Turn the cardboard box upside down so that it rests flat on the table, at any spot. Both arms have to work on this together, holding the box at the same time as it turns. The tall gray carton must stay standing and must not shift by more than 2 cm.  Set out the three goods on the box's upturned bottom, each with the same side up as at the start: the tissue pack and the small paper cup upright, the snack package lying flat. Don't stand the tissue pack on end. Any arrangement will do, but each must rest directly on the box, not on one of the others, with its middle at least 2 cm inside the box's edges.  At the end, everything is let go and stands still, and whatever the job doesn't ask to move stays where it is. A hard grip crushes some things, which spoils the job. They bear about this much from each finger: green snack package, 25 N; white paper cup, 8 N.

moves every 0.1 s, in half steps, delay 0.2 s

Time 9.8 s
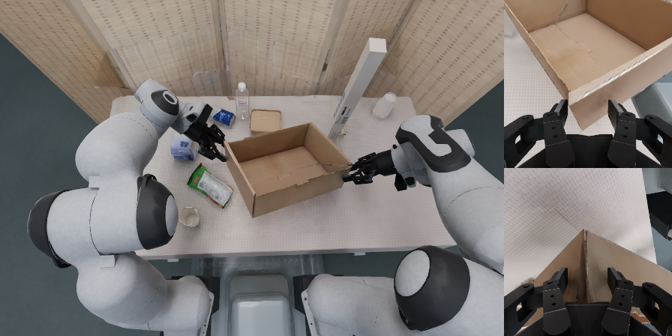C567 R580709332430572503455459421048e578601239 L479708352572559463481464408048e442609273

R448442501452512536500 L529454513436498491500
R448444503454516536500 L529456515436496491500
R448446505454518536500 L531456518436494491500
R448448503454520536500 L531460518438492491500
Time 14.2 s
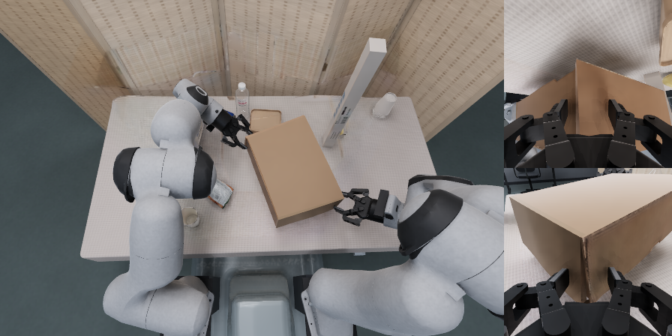C567 R578738317418543537541499591048e585605259 L498737378575551458553490584048e453639305

R482536531492496508500 L533546486488510509500
R482528531496498508500 L531538484490510505500
R480522531500498508500 L531534484492510504500
R478520531502498508500 L529534483492510504500
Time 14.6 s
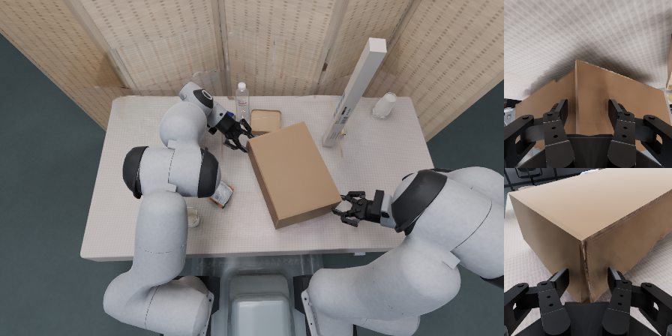C567 R579746317417545533540506591048e587609269 L499745379573553456554496584048e455644308

R481520529502496508500 L529536481494510504500
R481522529504496508500 L529538481494510504500
R481522529504496508500 L529538481494510502500
R481522529504496508500 L529536481494510502500
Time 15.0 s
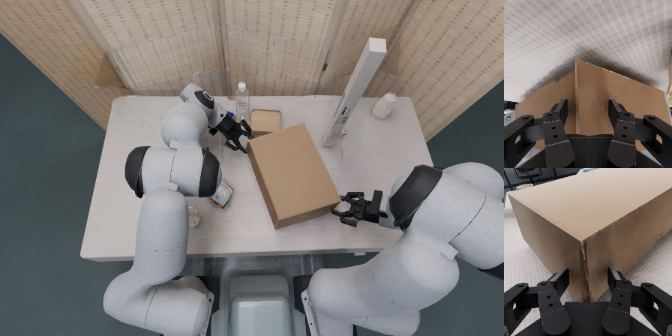C567 R579749317417545533541508591048e588611272 L499747379572553456554497584048e455646309

R479516529506496508500 L529530481494510502500
R481508529506498508500 L531524482494510500500
R481504529506498508500 L531520482494510500500
R481500529506498508500 L531516482494510500500
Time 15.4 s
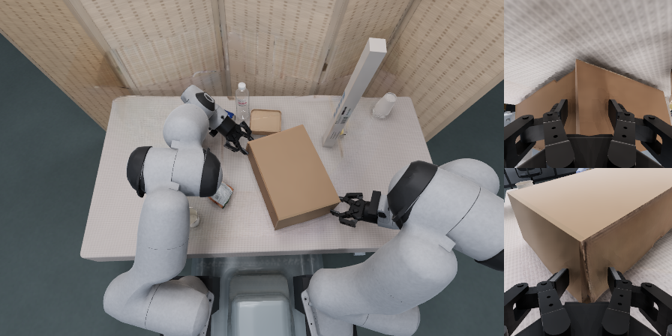C567 R579752317417546532540509591048e588612275 L498750379572554456554498584048e455647309

R481498529506498508500 L531516482494510500500
R481498529506498508500 L531516482494510500500
R481498529506498508500 L531516482494510500500
R481498529506498508500 L531516482494510500500
R501498512506498508500 L510518499494510500500
R524500495506498508500 L487518513494510500500
R543460484508496506500 L471482525496512500500
R561424473508494504500 L454446532500512502500
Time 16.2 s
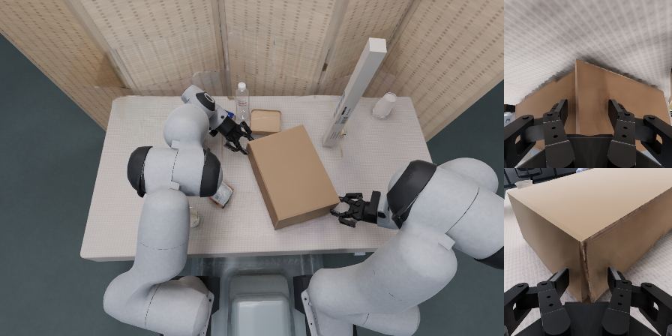C567 R579752317417545532540509591048e588613275 L498750379572554455554498584048e455647310

R561428477518488493500 L438432531514514505500
R551436491529486483500 L429428524528518507500
R528456499525488485500 L447450509524516507500
R516474499529482481500 L444458501530520505500
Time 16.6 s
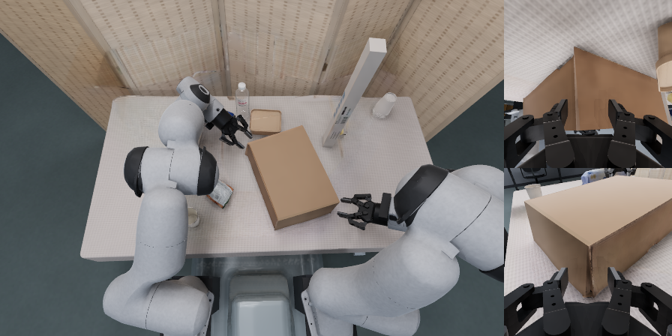C567 R586745314416544532537504593048e589610271 L493743384570555455557494582048e453648310

R512488491531478478500 L436468499534524506500
R511498489525480481500 L446486495528520505500
R513496489525478479500 L436484499532520508500
R516494491529476475500 L428484502536522508500
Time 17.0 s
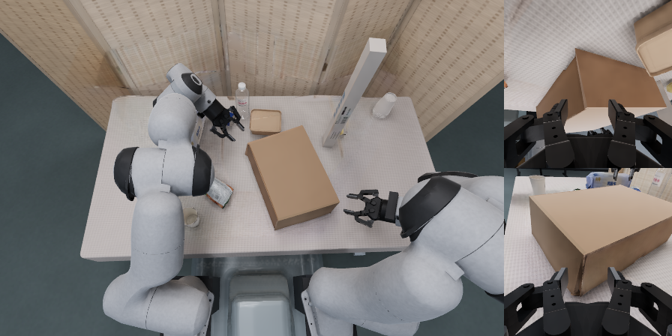C567 R589740315418547533531488594048e587607263 L485734386566563458564483575048e451641307

R514496493525480479500 L442490501528520507500
R514492495527478477500 L434486503530522507537
R514490493529474475500 L426486506534526510537
R512494493523478481500 L440494505528520509535
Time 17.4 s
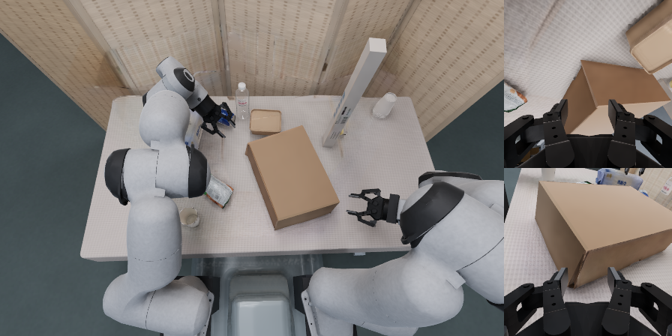C567 R591739315420551532521473594048e586606260 L476730388561570463571474566049e450636303

R512492495525476479500 L432492507530522509523
R514492497529472475500 L423492508534526510511
R510494495523476479500 L438496505526522509500
R510492497525474477500 L429496508527526511500
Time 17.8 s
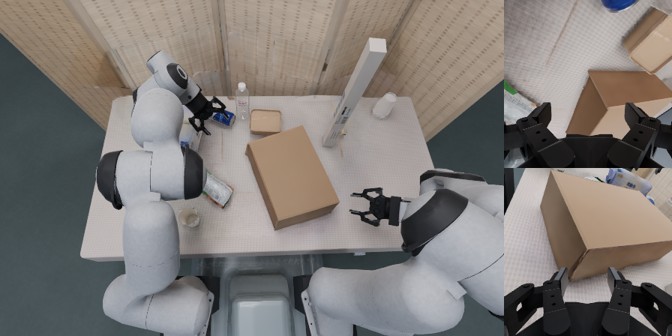C567 R593738315422555531508460591048e585605257 L466727390555578469577467554085e448632301

R512490499527472475500 L421498512531528512500
R510494499521476479500 L437502509525524511500
R510492499523474477500 L429504510525526511500
R510492500527470475500 L421506512529530513500
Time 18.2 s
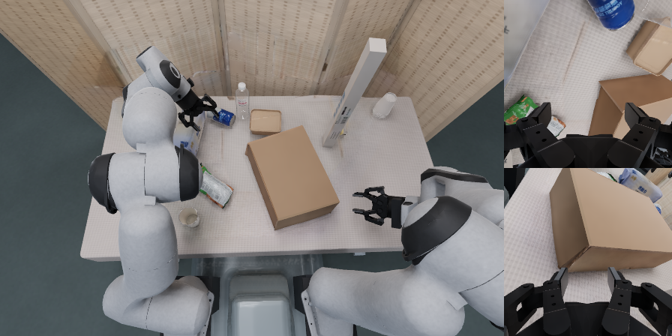C567 R595737315425559530494449586048e584604253 L456725393549584476584463540085e447629298

R508494498521474479500 L437508511523524511500
R508492500523472479500 L429510510525528513500
R510492500525468475500 L423514512527530515500
R508494500521474479500 L437514509521526515500
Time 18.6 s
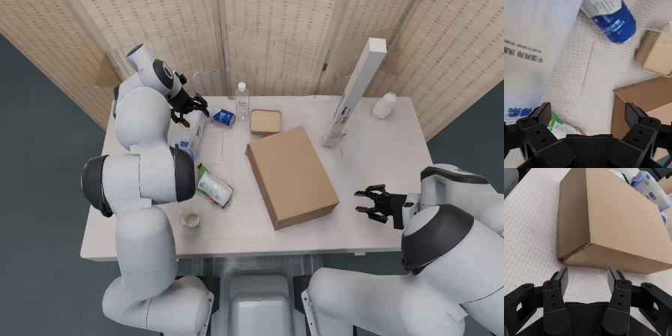C567 R596735316428563529480440578048e583603250 L446725396542589482589462525085e445627297

R508492500519472479500 L437520509521526515500
R506492500519472481500 L442524507519526515500
R506494502519472481500 L441526509519526515500
R506496500515480485500 L456522504513520511500
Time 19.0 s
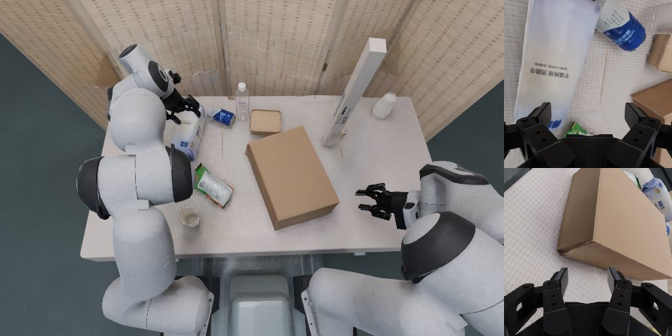C567 R598734317430566528466435568048e582602247 L437726398535593489593466510085e444626296

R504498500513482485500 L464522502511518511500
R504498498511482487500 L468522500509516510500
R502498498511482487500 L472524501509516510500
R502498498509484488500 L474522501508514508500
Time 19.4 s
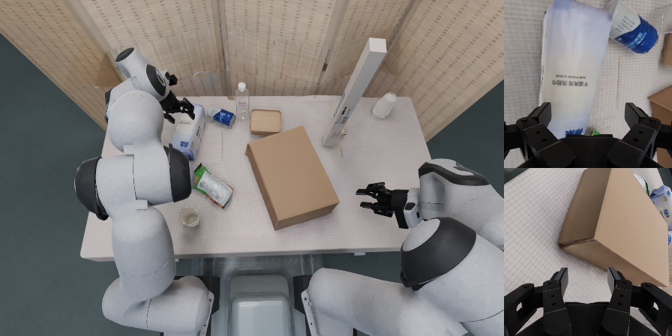C567 R598733318432568527456433559048e581602245 L431729400531595494595469499085e443626296

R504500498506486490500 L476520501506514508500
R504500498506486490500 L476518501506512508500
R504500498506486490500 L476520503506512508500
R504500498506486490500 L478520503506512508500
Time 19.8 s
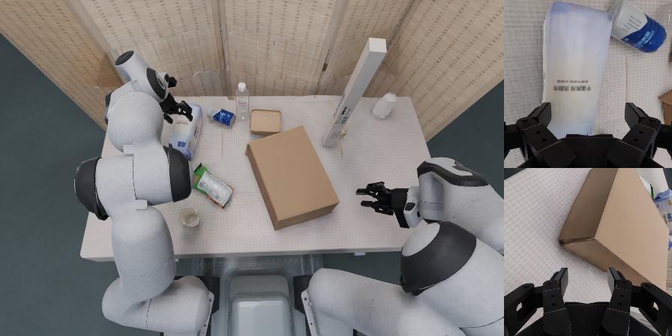C567 R599732318433570527451432554048e580601244 L428731400528596496596472494085e443626296

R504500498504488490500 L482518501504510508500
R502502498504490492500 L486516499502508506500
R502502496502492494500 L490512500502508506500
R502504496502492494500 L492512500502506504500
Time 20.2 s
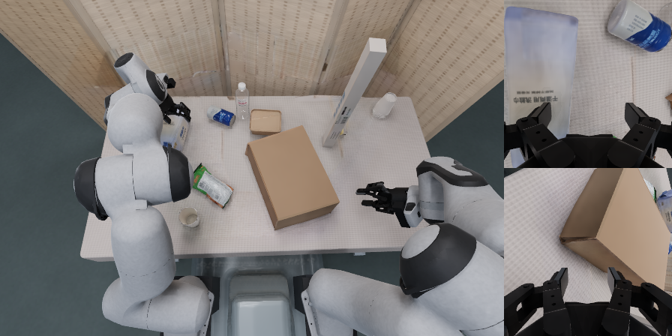C567 R599731318434571526447432551048e580601243 L426733400526596498596474490085e443626296

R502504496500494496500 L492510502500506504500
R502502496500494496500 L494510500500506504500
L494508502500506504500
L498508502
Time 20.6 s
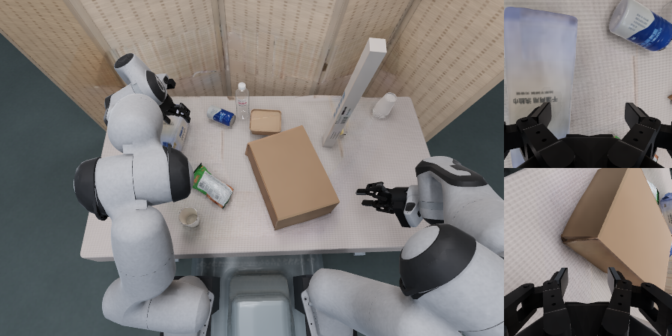C567 R599732318435572525445433549048e580601243 L425733400525597498596474489085e443626296

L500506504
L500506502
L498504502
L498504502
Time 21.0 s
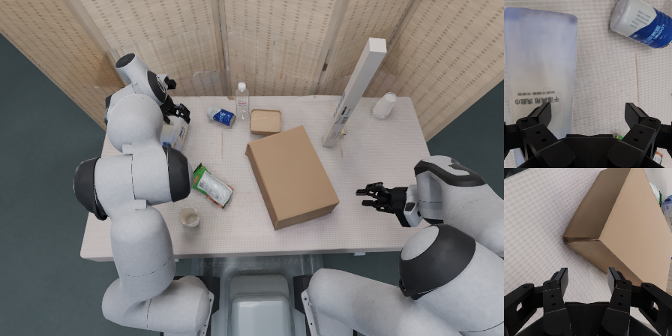C567 R599732318435572524443433548048e580601243 L425734400524597497596476487085e443626296

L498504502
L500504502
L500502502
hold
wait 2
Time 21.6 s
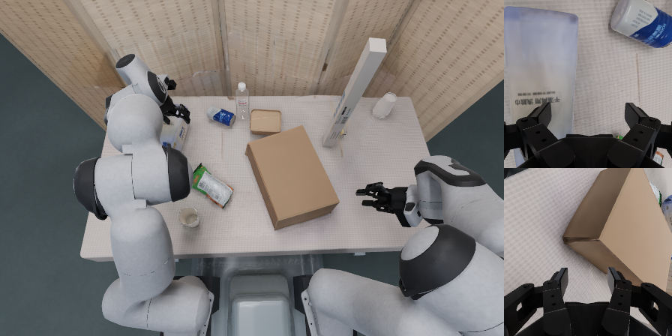C567 R599732318435572524443433548048e580601243 L425734400524597497596476487085e443626296

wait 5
R500496506508488492500 L482494503
R501490510517478485500 L466488502
R501486514523472481500 L446488499500506500500
R501484516523472481500 L436490497498508500500
R499486514519474483500 L440492495498510498500
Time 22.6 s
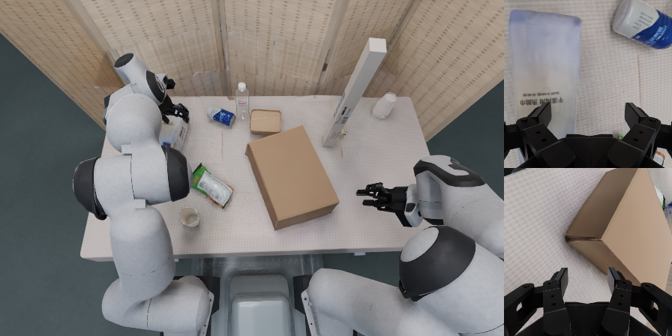C567 R599731318437574523438433542048e579601242 L423733401524597498596476487085e442626296

R498492510513480487500 L454496496496508498500
R496494510511484489537 L466502496496506500500
R494498510510486491537 L476506497
R494498508508486492536 L482508497
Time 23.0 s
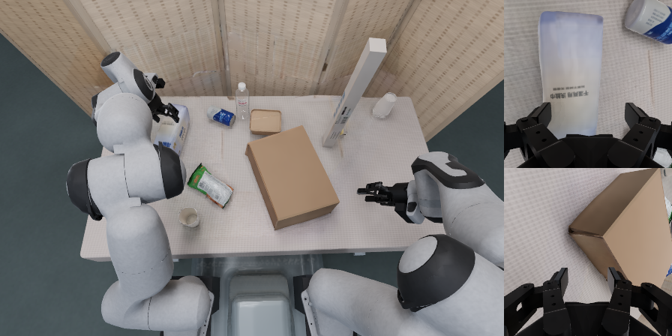C567 R600729320440576523429436527048e578601239 L414732401524597498596476483085e439627297

R492500508508486492524 L482508497
R492500508506488492511 L480506495
R492498508506488492500 L478506495
R492498508506488492500 L478504495
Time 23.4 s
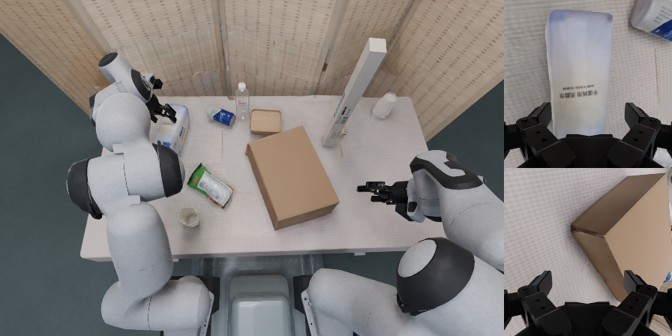C567 R600728320441578522425437520084e577601238 L411733401523597497596477482085e437628298

R492498508506492494500 L484502495
R492500506504494496500 L490500496
R492502504 L496498496
R492504504 L500498496
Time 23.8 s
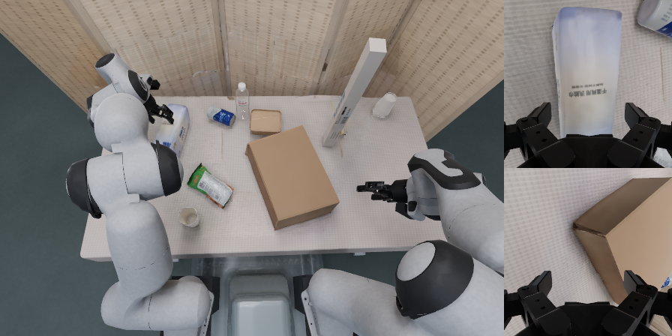C567 R600728321443579522422439514085e577601238 L408734401523597497596477482085e436629299

R492504504 L498498496
R492504502
R494504500
hold
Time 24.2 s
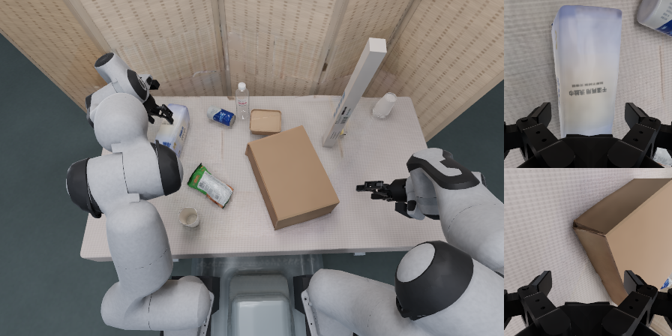C567 R600728322443579521421440513085e577601238 L408734400524597496595476482085e436630299

hold
hold
hold
hold
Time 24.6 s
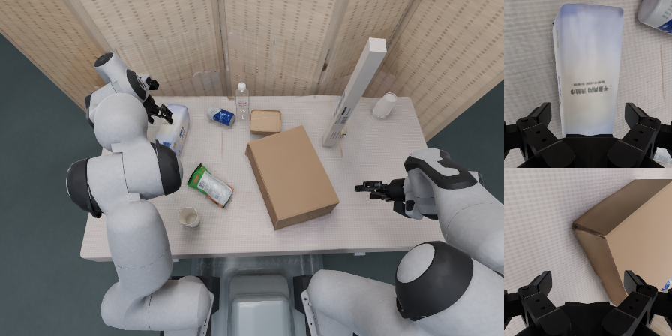C567 R599728321443579521421440513085e577601238 L407734400523597496595476482085e436630299

hold
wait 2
R498494506508488494500 L502528500
R498490510515478487500 L502552500
R498490510513478487500 L502554500
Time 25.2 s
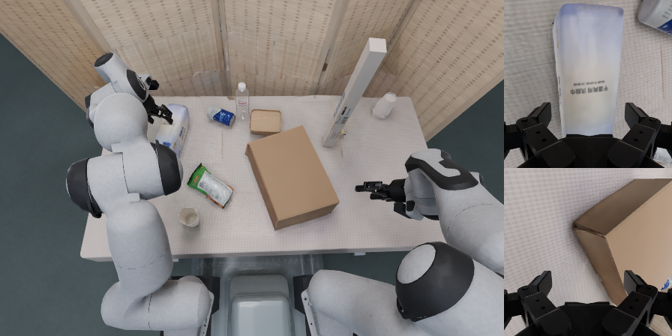C567 R599728321443579521421440512085e577601237 L407734400523597496595476482085e436630299

R496490510515472483500 L504560504
R496490510517468481500 L508554506
R496492508513472483500 L510538508506496496500
R496492508513472483500 L520522507506496496500
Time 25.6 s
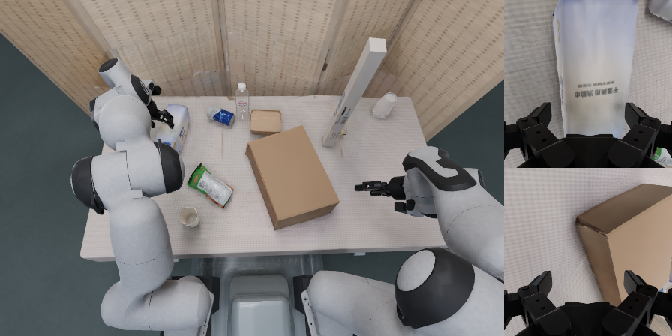C567 R599727323446581521417445498085e577601235 L407742399522597493595477481085e436633301

R496492508511472485500 L528510503506496496500
R498494508511472485500 L534502502506496496500
R498496506507480488500 L530500499506496496500
R498496508509476486500 L528502497506496504500
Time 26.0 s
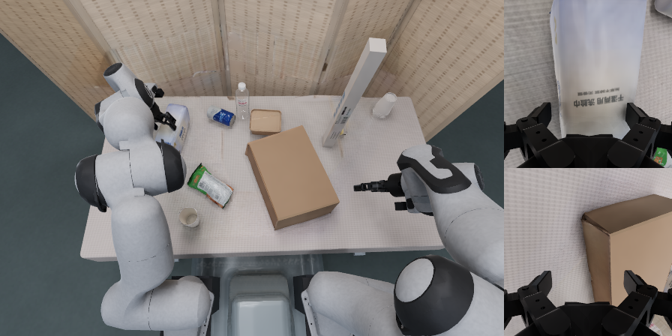C567 R598725325449584520414452482085e576601233 L408746400522597494595477481085e437635303

R498494510511470483500 L526504495507496512500
R498494510511472483500 L522502493507494516500
R495490512513468483500 L523502487505494522500
R495490512513466481500 L521504483505494526500
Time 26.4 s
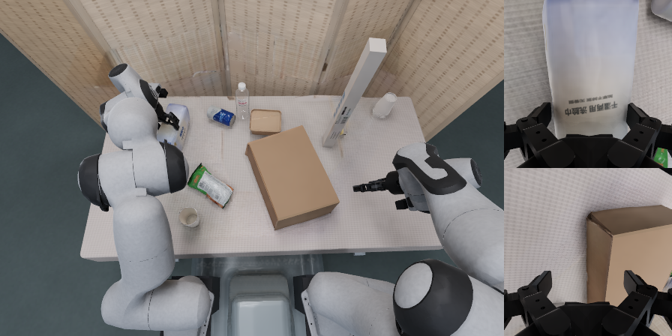C567 R598724326452586519415459469085e575601232 L411747401520598496596479480085e438634303

R498492508511470485500 L517502483505494522500
R498496506507480488500 L513500481503494516500
R500498502502490492500 L511498481502494508500
R502502500500494496500 L507496480502492504500
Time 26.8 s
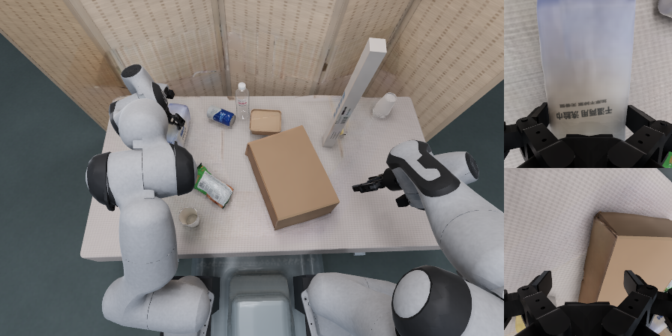C567 R597723327456588517418468453085e575601231 L413748402510600498597490479085e443633302

L505496480502492502500
L507496480502492502500
L507496480
L509498480
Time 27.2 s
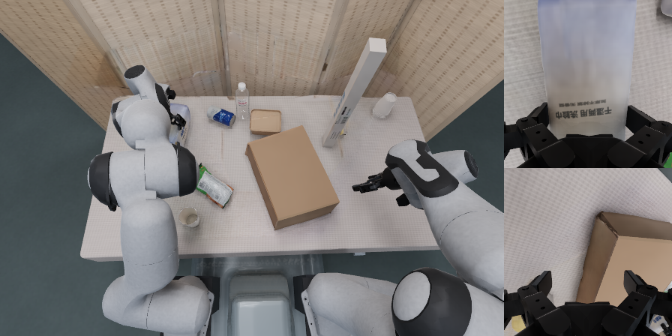C567 R597722328456588517419470450085e575601231 L413748402507600499598493480085e444632301

L507500484
R504502498 L502504490
R504502498
R504502498 L498502504
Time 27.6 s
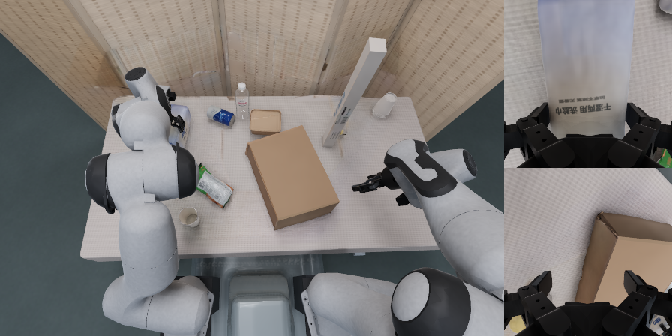C567 R596723328457589517419470449085e575601231 L414747399507600499598493482085e445630300

R504502498 L498500506
L498500506
L498500506
L498500506
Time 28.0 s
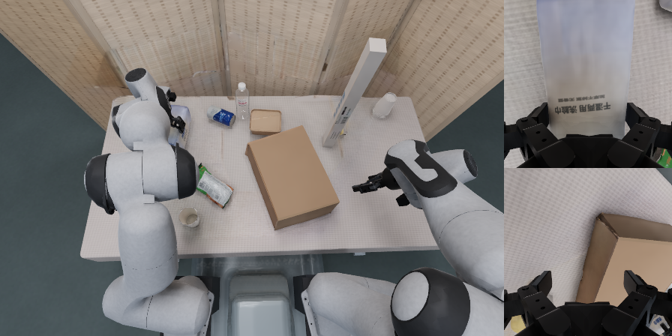C567 R597723328457589517419470450085e574601231 L414747398507600499598493482085e445630299

L498500506
L498500506
L498500506
L498500506
L498500506
L498500506
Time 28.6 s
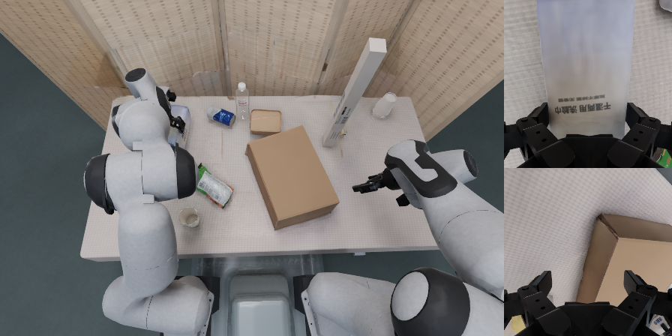C567 R597723327457589517419470450085e574601231 L414747398507600499598493482085e445630299

L498500504
L498500504
hold
hold
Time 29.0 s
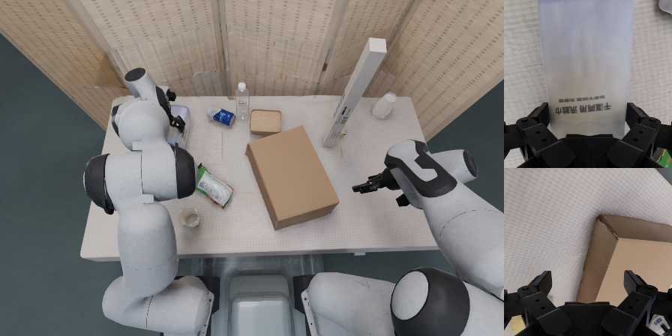C567 R597723327457589516419470450085e574601231 L414747399507600499598493482085e444630299

hold
L500504498
L500504498
L500504498
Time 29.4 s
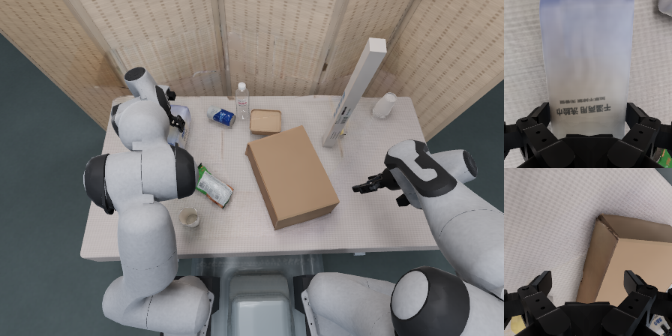C567 R597723327457589516419470450085e574601231 L414747399507600499598493482085e444630299

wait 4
L498502500500500500475
L498500500500500500475
L498500500500500500477
L500506498500500500486
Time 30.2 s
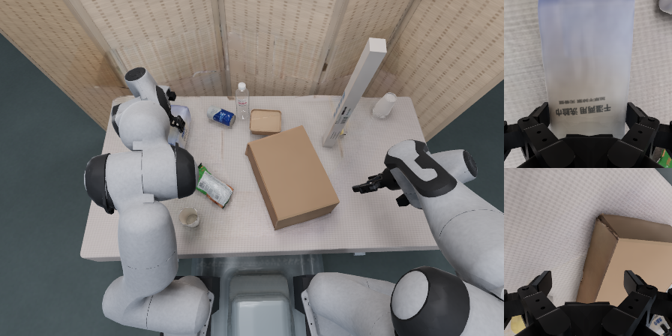C567 R597723327457589516419470450085e574601231 L414747399507600499598493482079e444630300

L500504498500500500485
L500504498500500500485
L500504498
L500504498
L500504498
L500504498
L500490498
L500474498
L500436498
L500398498
L500400498
L504410498
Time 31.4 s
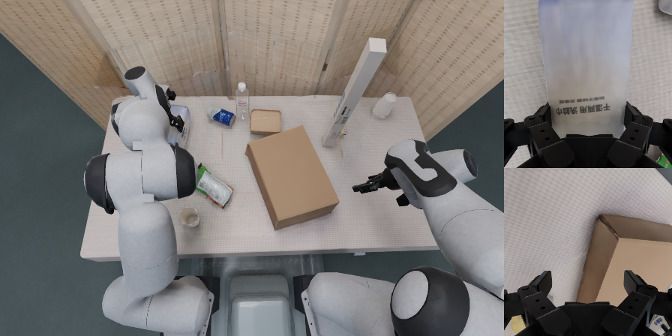C567 R597723328457589516419470450085e574601231 L413746399507600498598493482074e444630299

L508434496
L510454495
L510468495
L508480494
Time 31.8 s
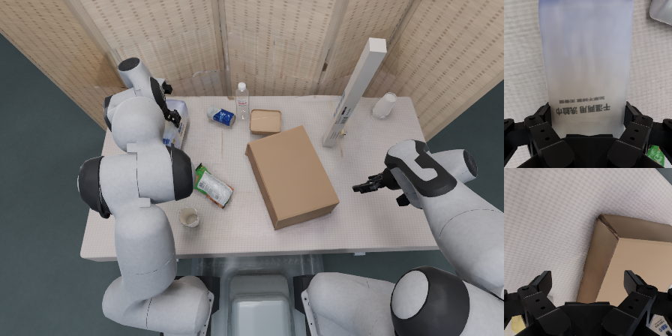C567 R597723328457589516419470450085e574601231 L412737400507600499598493482074e444627297

L504492494
L500500494
L498502494
hold
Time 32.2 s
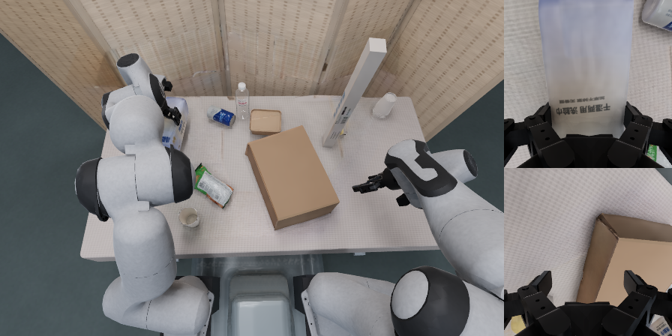C567 R597723328457589516419470450085e574601231 L414734400507600499598493482074e444625295

hold
hold
L500498504
L500500504
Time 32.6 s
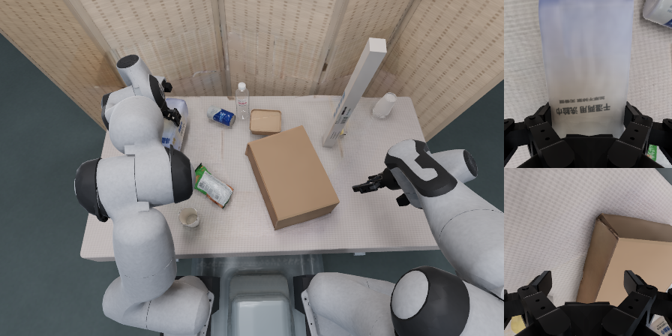C567 R597723328457589516419470450085e574601231 L414734399507600498598492482074e444625295

hold
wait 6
R498498504502492494500 L524484493500512500490
R498494506506482490500 L547466486500522500490
R496492510509474486500 L569448479500530500490
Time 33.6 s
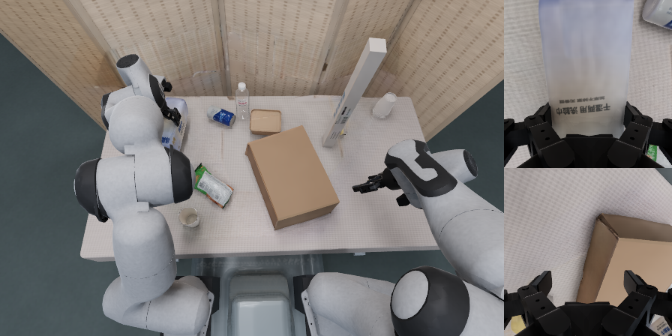C567 R597723328457589516419470450085e574601231 L414734399507600499598493482074e444624294

R496492510510476491500 L559452479500526498490
R496492510513474489500 L564452469498528496490
R498492508513470489500 L562454461498530496490
R498490510515468487500 L568452455496534496490
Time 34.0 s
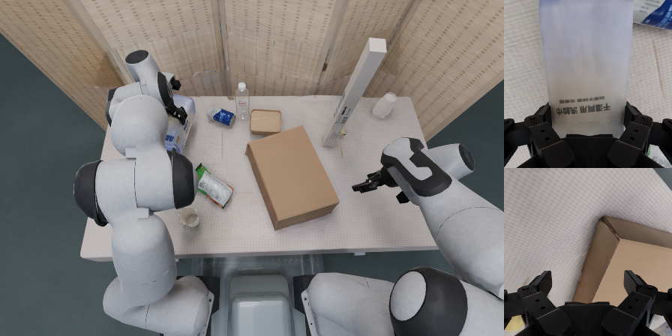C567 R596722329460590514422474443085e574601231 L422729399505600499596495471074e447621291

R498490510515474489500 L558460461496528496490
R496490510515472489500 L564460461496530496490
R498490508515470487500 L568462461498532498490
R496488510515466485500 L576460458498536498490
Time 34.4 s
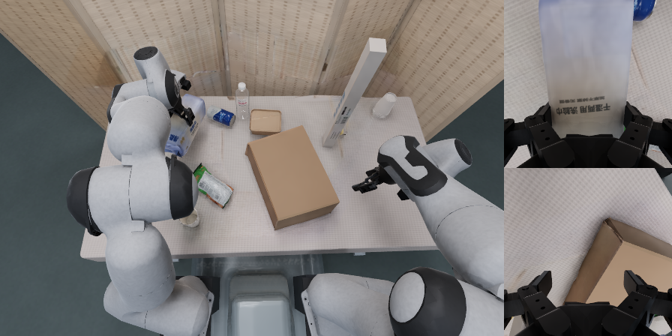C567 R596721330462592512429479433085e574601232 L431723395505600498591494458074e448617286

R498488508515472489500 L562468463498528498490
R496486510515472489500 L566468463496530498490
R496486508515470489500 L568468461496532498490
R496484510517466487500 L576466462496534498490
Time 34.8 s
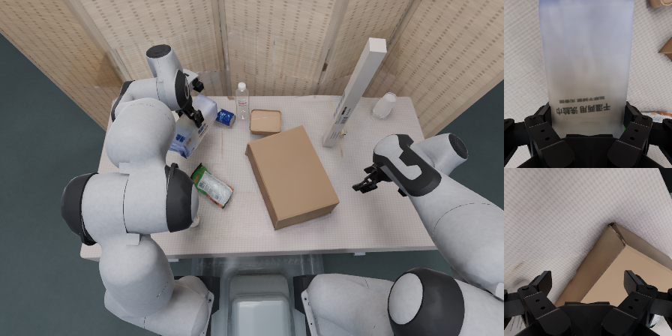C567 R595721331465593510438485423085e574601232 L442718391505600498584495446074e449613280

R496486508515472489500 L562472467498528498490
R496484508515472489500 L566472467498528498490
R496484508515470489500 L570474467498532498490
R496482508515466489500 L578474466496536498490
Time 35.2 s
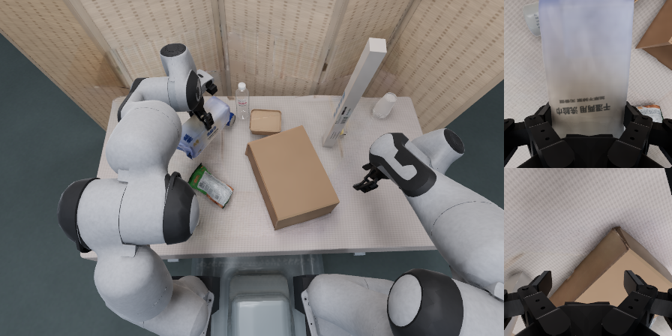C567 R595720332469595509448490415085e574601232 L453714387504600497575495434074e450611276

R496484508512472491500 L564478471496528498490
R496484508512470491500 L565478473496528498490
R496482508513468489500 L569480475496530498490
R494482508513464489500 L577480474496534500490
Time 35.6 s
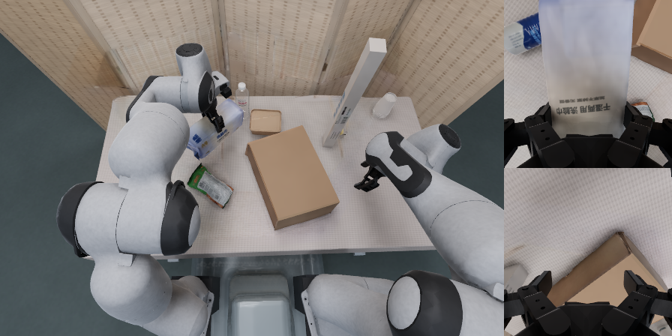C567 R595719334472596507459495409085e574601232 L465712384504600496565494424074e452609273

R494484506512472491500 L563482479498528500490
R494484506512470491500 L567482481498530500490
R496482506512468491500 L571484484498532500490
R496480508512464491500 L579484484496536500490
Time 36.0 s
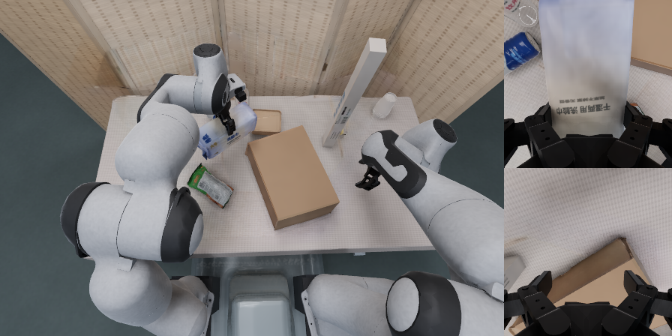C567 R594718335476597506471499404085e574601232 L476710381503600495554494416074e454609271

R496482508512470493500 L565484487496528500490
R496482508510470493500 L569486491496526500490
R496482506510468491500 L572488498496526500490
R496482506510464491500 L580492498496528500490
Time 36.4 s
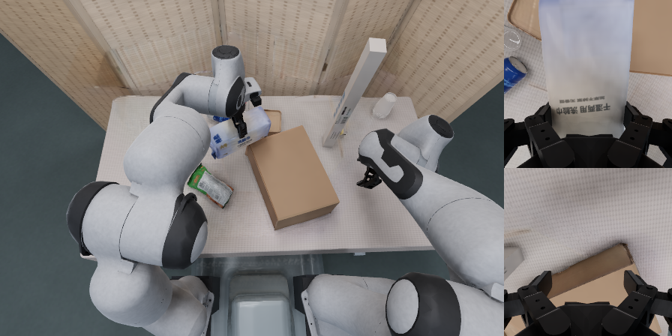C567 R594717336479598505484502401085e574601232 L488709378503600495541494409074e456609270

R494484504508470492500 L566496503496522500490
R494482506508468492500 L572504508496514502490
R496482506506466492500 L576510510496508502490
R496480506506464492500 L587514512496504502490
